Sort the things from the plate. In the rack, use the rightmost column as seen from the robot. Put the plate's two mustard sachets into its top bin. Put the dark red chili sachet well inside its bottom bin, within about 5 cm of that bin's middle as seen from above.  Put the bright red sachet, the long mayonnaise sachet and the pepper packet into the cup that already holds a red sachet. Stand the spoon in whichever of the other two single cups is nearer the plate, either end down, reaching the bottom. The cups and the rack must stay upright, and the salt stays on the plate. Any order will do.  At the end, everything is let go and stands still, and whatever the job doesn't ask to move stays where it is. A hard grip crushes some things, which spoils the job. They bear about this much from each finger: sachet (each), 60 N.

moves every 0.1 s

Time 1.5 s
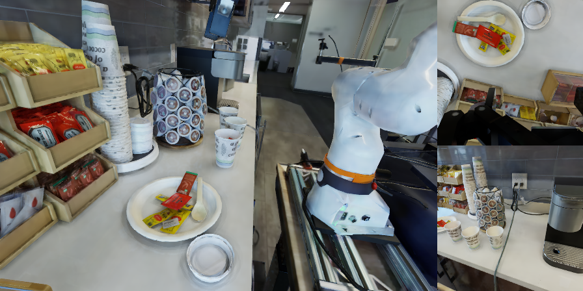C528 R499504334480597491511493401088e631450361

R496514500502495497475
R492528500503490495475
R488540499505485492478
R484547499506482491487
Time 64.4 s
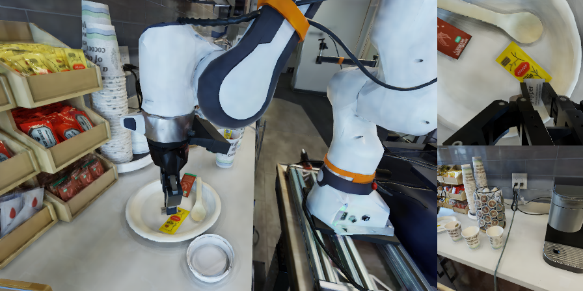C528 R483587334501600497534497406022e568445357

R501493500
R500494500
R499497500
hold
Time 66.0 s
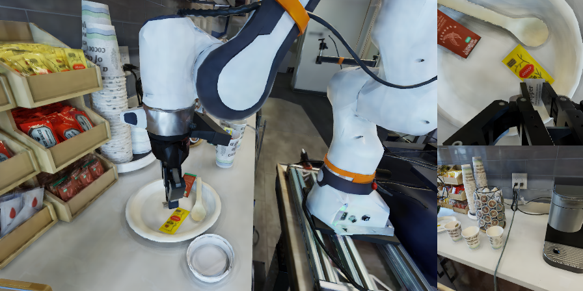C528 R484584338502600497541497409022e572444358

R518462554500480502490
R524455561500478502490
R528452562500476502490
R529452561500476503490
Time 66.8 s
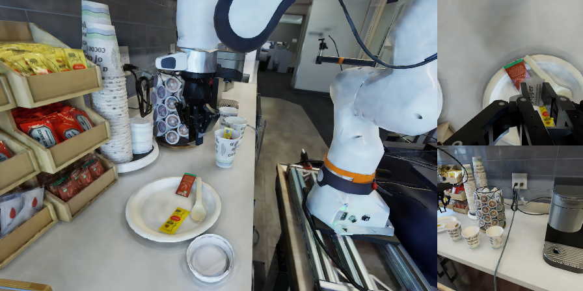C528 R493563373502600499577498436022e597441368

R525476538500482502490
R525479538500482502490
R525482537499483502490
R528488536499483503490
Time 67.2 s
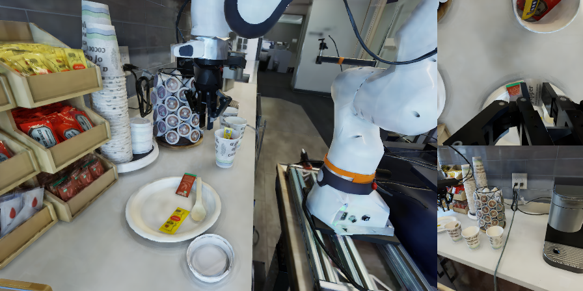C528 R499558385502600500587498451022e606442370

R531493535499482503490
R532497532500483503490
R534505528500484503490
R535511525500484503490
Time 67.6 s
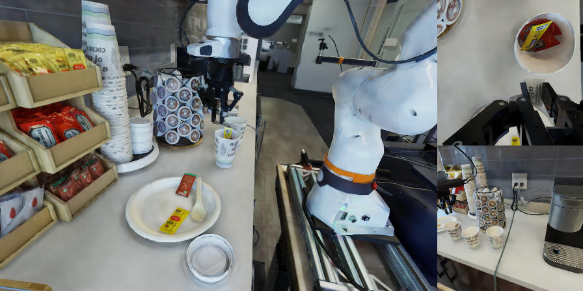C528 R508558396503600500594498467022e613444371

R531514520499486503490
R522519513499490504490
R513521507500493504490
R506522504500495505490
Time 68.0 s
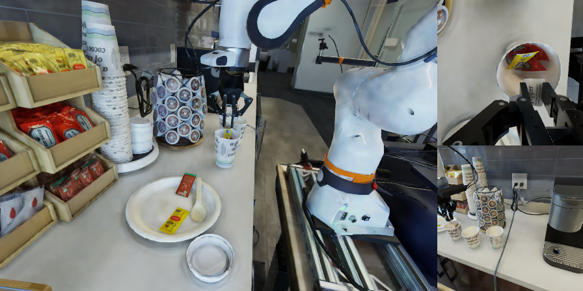C528 R516564401504600499597496477022e617445372

R501516501500497505490
R499515502500499504490
R497514502501500504490
R496514503501500504490
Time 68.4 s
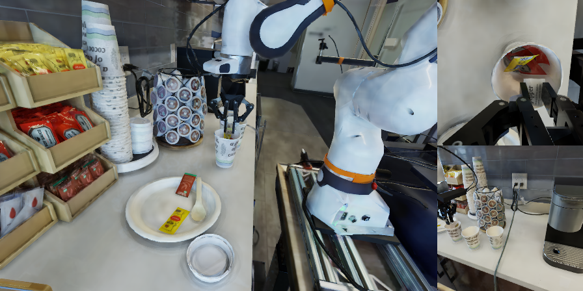C528 R517568401502600499598497479022e616445372

R496514503501500503490
R496514503501500503490
R496513503501500503490
R496513502501500503490
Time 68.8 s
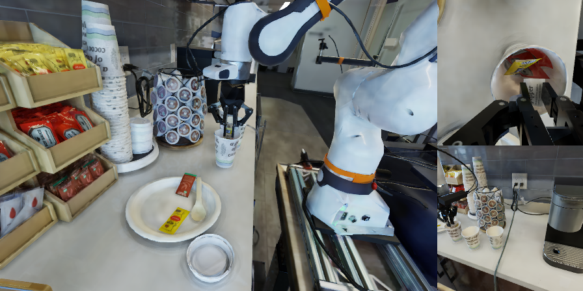C528 R517571401503600499598497479022e613444372

R496510502500500503490
R496507502500500503490
R496504502500500504490
R495502501500500504490
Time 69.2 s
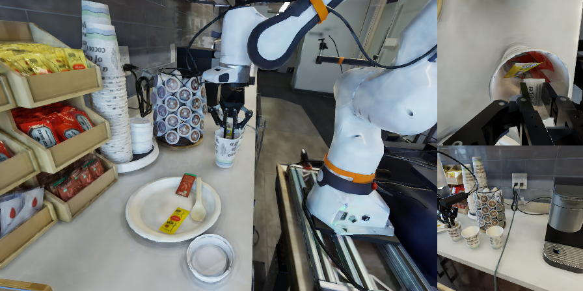C528 R517573401503600499598497479022e611444372

R495502501500501504490
R497501500500501503490
hold
hold
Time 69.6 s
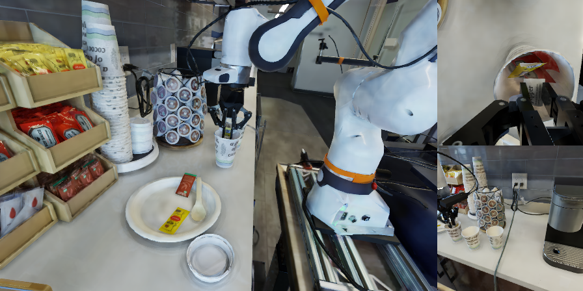C528 R516573401500600500598500479022e612444372

hold
hold
hold
hold
hold
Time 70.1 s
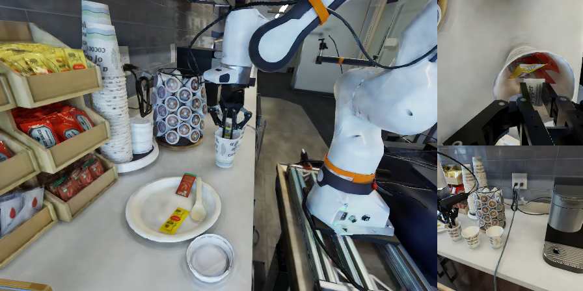C528 R516574402500600500598500478022e612444372

R500499499500500500514
R500499499500500500510
R500499499500500500510
hold
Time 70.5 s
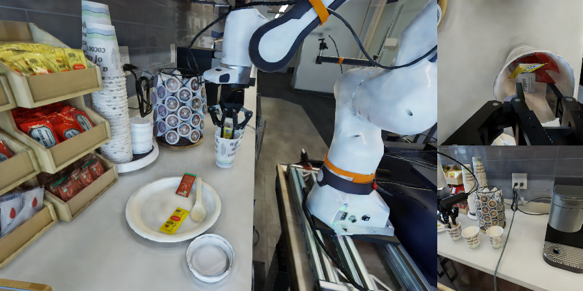C528 R516573402500600500598500478032e612444372

hold
hold
hold
hold
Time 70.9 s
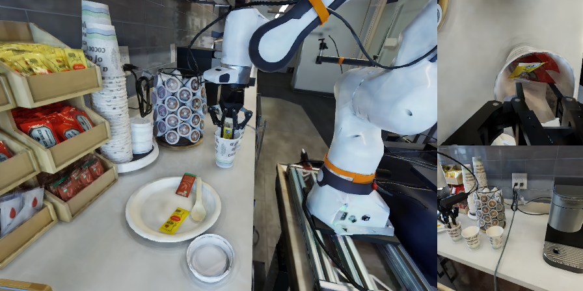C528 R516573402500600500598500478032e612444372

hold
hold
hold
R500483499
R500466499
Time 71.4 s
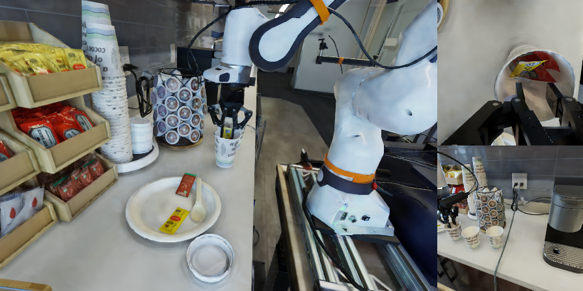C528 R516572401499600500598500478032e613444372

R494458490503499497500
R486456481506499495500
R479474472508500493500
R475493465510500491500
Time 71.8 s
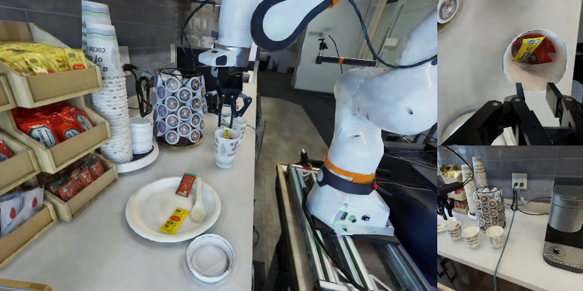C528 R512561396501600505598500480032e617445370

R473509463510501489500
R477514472509501489500
R477519472509500489500
R477521471510499489500
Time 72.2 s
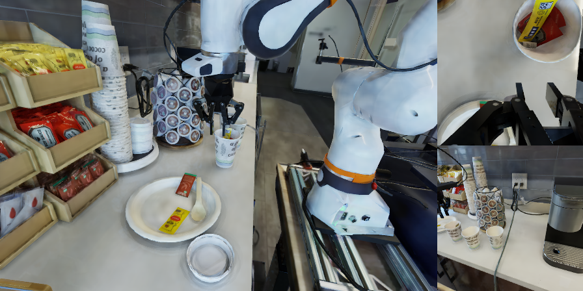C528 R507564386507599513598495482032e607443368

R475522467511499489500
R478519472510499491500
R480520471511498492500
R482521470512497492500
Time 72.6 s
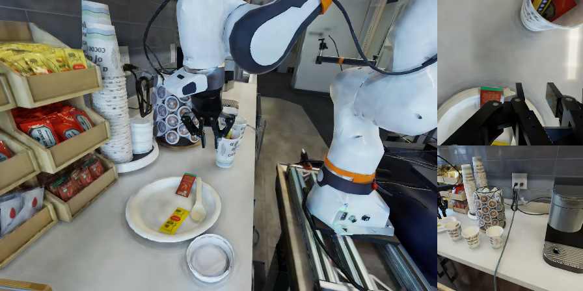C528 R502570375513597520598490484032e594441366

R483523466513495492500
R485519472512496493500
R485521470512495494500
R486522469512495495500
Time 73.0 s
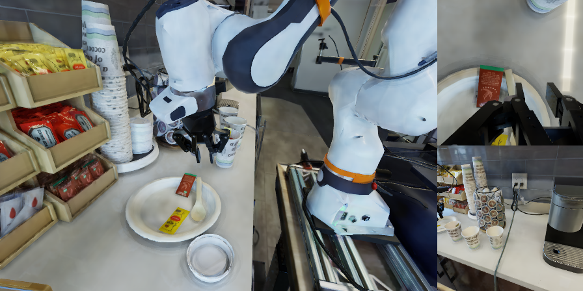C528 R500575365516594529598487488032e584441362

R486523468513494495500
R488521471512495495500
R489520475511495496500
R489517480510496497500
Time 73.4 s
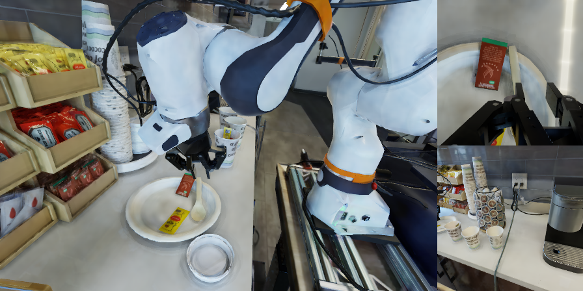C528 R498580356517591537598484493032e575443358

R490514484509497497500
R491512486508497498500
R492510489508498498500
R492509490507498499500
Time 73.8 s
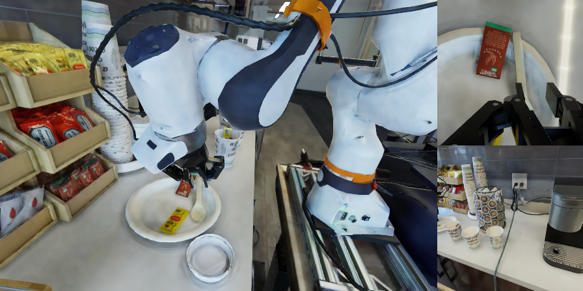C528 R498583352518590540598483495032e570444356

R493508491507498499500
R493508492507498499500
R493508492507498499500
R494507493506498499500
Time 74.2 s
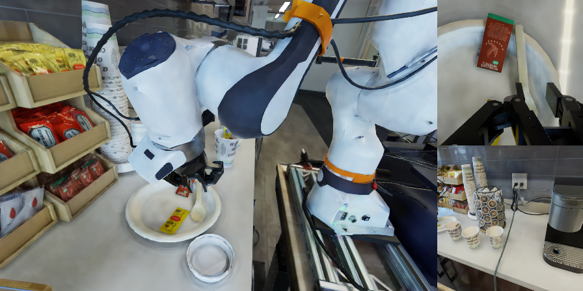C528 R497585349518589542598482497032e568445355

R494506496506499499500
R494504498506499499500
R494503499505500500500
R494503500505500500500
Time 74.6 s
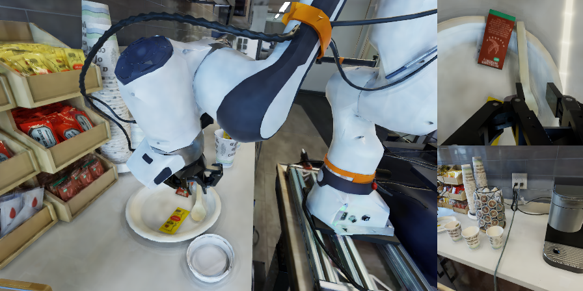C528 R497585348518588543598482497032e566446354

R495503500505500500500
R496503499504500500500
R497503499
R498502500
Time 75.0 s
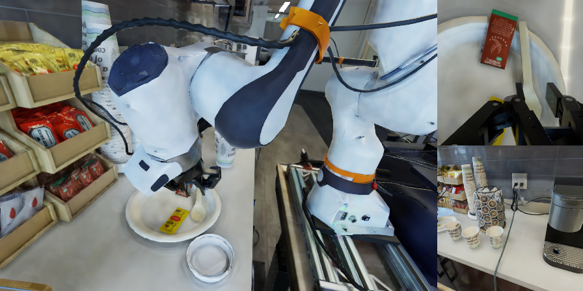C528 R496586348518587547598482497032e564446353

R498501502
R499499502
R500499502
R501498501
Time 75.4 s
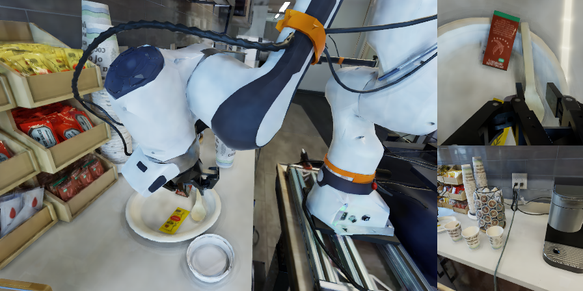C528 R495586348518586547598482496032e563447353

R501499500
R502499500
R502499500
R501499500
R501499500
R501499500
R503508504
R505517507
R505524510
R504529509
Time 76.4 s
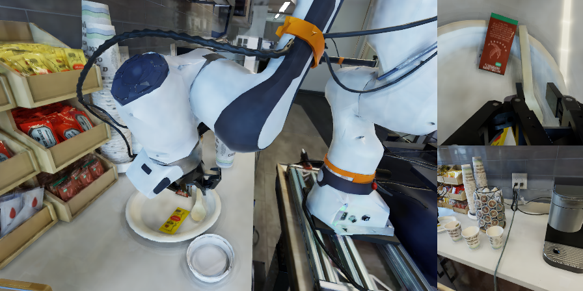C528 R497588351518586548598481496032e563447353

R502528506
R501526504
R499520502
R498517501
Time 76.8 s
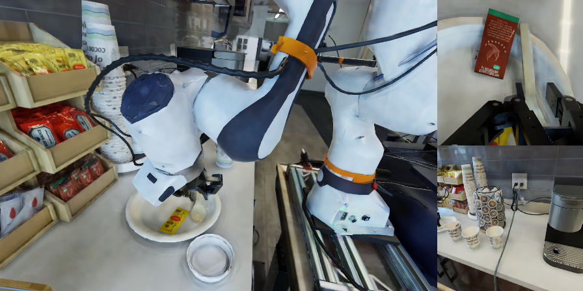C528 R498593352519586548598481497032e560448352

R498513500
R498510499
R498509499
R498508499
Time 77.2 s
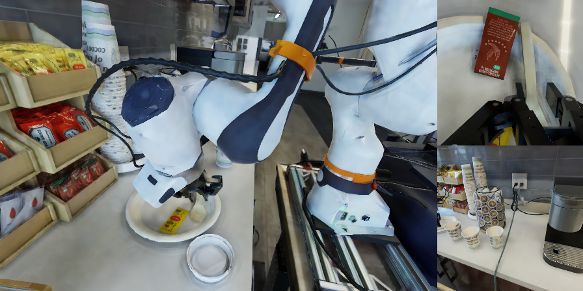C528 R498594352519586548598481497032e559449352

R498508499498501501469
R498508499498501501469
R498508500499501501472
R499506500499501501481
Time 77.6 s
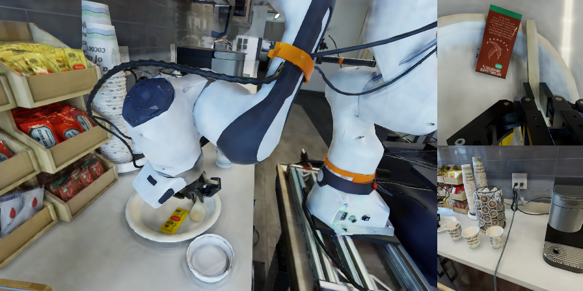C528 R498595352518586547598481496014e559449352

R499505500499500500486
R500505499499500500486
R500505499499500500486
R501505499
R501505499
R501504499
R501504499
R501497499
R501490499
R501472499
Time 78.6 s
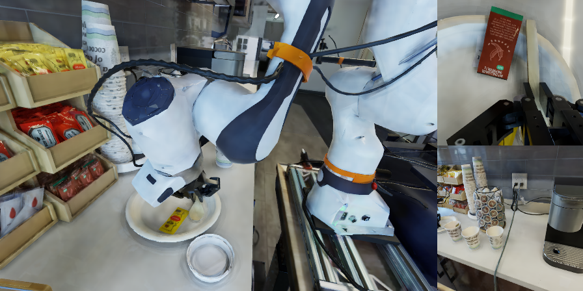C528 R497595353518586547598482496014e559448352

R501455498
R502456498
R505462498
R507474498
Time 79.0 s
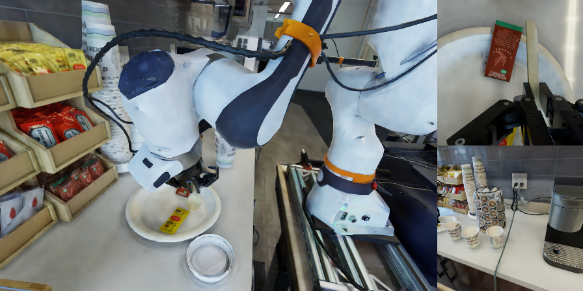C528 R495587353515587547599485496014e564446354

R509483499500499497490
R510488499500500496490
R510489499500500496490
R508490498500500497490
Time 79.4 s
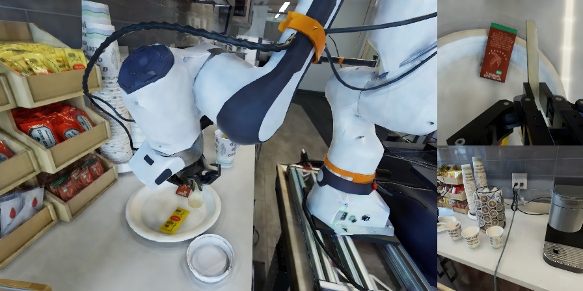C528 R497586352517587547598483496014e566446354

R504491499
R502494499
R500498500
hold
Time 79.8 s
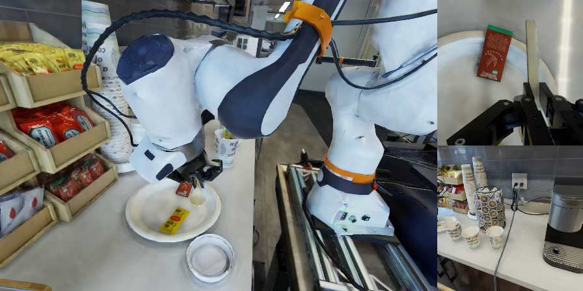C528 R497583352518586547598482496014e568445355

R500502500
R500502500
R500502500
R499502500
R499502500
R499502500
R499502499
R499502499
R498491509494502501490
R497481518489504503490
R495468529482507505490
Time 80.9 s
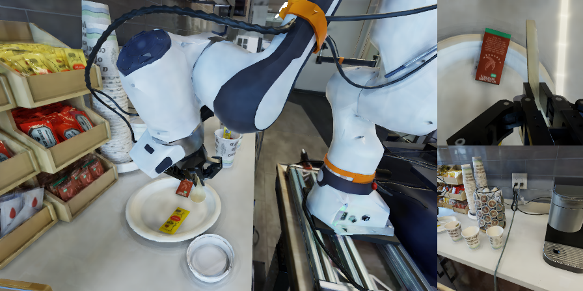C528 R497582354520588542598481494014e570444356

R495456538478508507490
R497450541475509509490
R498448540474509510490
R499450538474509510490
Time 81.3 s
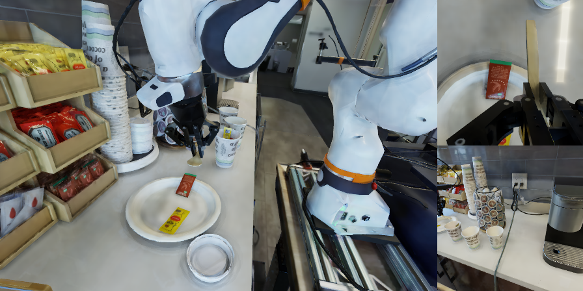C528 R495569367519597518598484487014e584441364

R500452536475509510490
R501455536476510509490
R504457536476510508490
R505460537477512509490
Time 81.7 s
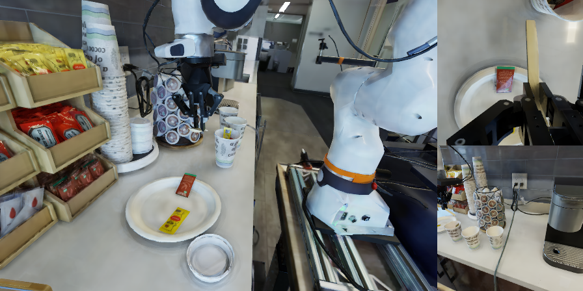C528 R495556379510599492597489478014e597441369

R505461539478513509490
R507466539480515510490
R509470539481516511490
R511476538483517511490
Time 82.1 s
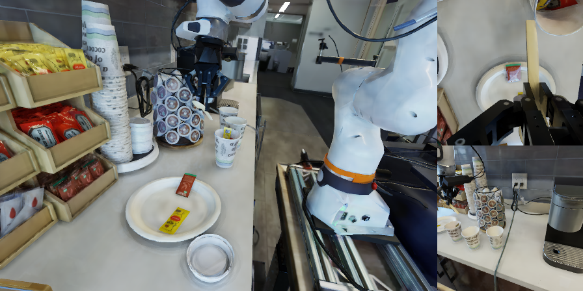C528 R497547392496596472593493464014e605443372

R513480537484518511490
R515485535486519512490
R518489534487519512490
R519493533488520513490
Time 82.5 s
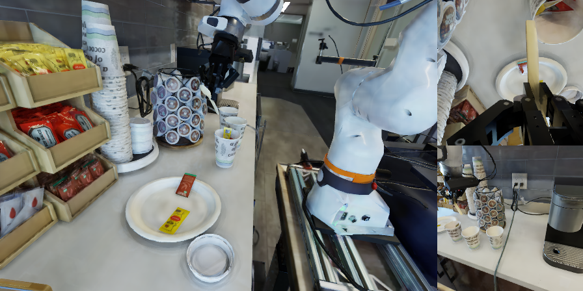C528 R501543405479590461585496447014e613444373

R518495533488521514490
R516496533489522514490
R516497534489523514490
R515496535490523514490
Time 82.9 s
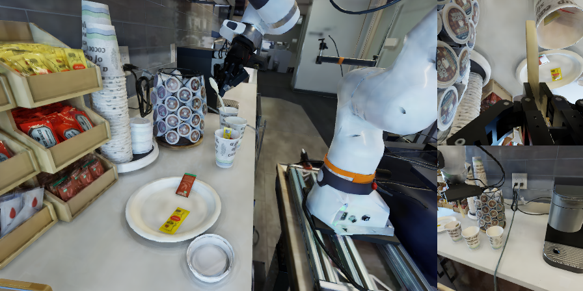C528 R507542416460581458571498429014e621447373

R516496535490523514490
R516498536490522514490
R517500537490522514490
R517513531492517511490
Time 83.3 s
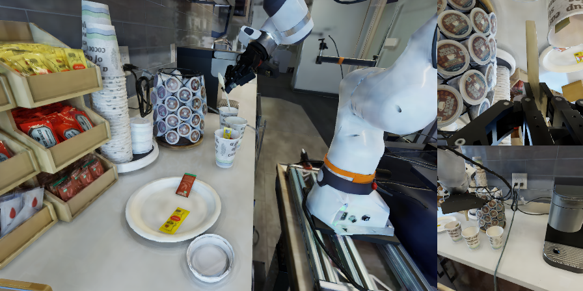C528 R512542427441571461553498416014e628450373

R517526525495513509490
R512526515497508505490
R509534510499504503490
R507539508
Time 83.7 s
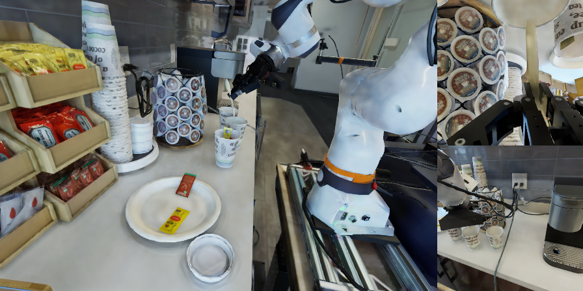C528 R518549432434565464546497411014e630451374

R504535507
R505538508
R506538509
R506537510
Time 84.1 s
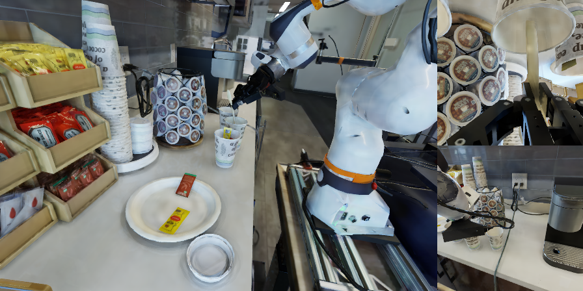C528 R520558432433564463546497411014e628451379

R505530509
R504526509e482496515
R504523508e483496513
R504522509
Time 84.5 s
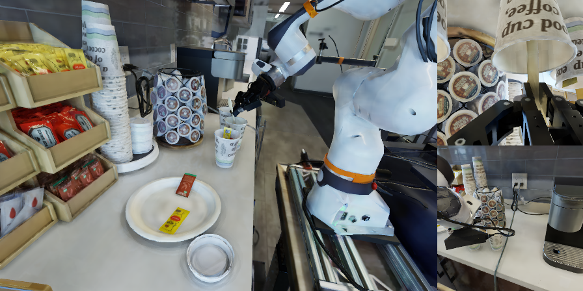C528 R521564433432564463546497411014e626451383

R504521509
R503518509
R503516509
R503515510
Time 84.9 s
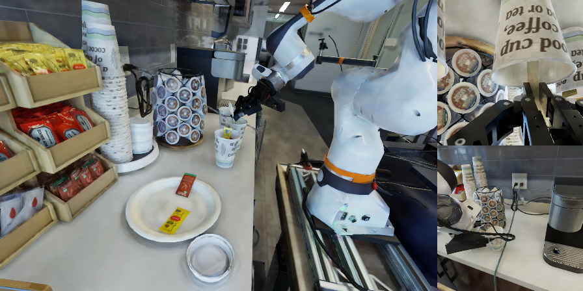C528 R522568433433564463546497411014e624451385

R503515510
R502513510
R501510510
R500507510
